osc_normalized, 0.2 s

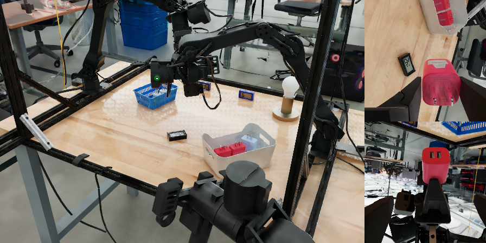R -60 -18 243, 84 48 -27, -52 84 -13, 79. L -4 17 213, -57 -46 -68, -62 -30 72, 33. Camera -984 -504 647, 76 41 -50, 48 -88 0

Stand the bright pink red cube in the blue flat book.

[0.000, 0.000, 0.000, 0.000, 0.000, 0.000, -0.99, 0.012, 0.063, -0.069, 0.114, -0.026, 0.084, 0.51]
